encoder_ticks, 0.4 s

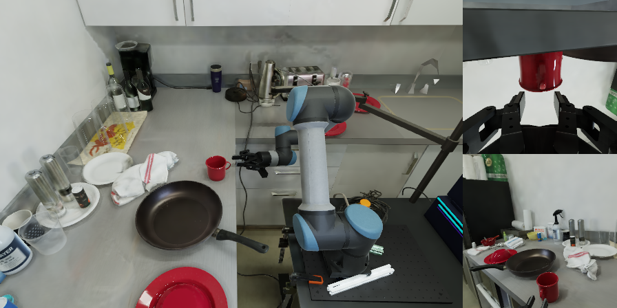R joints -265 -47 99 -13 -20 -37, 399 -369 60, 91 35 22, -36 93 0, 38. Camera 408 510 801, 2 -78 -62, -100 -2 0
-968,1514,3175,1898,1818,1627,38

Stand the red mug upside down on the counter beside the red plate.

-929,1549,3177,2010,1873,1468,38
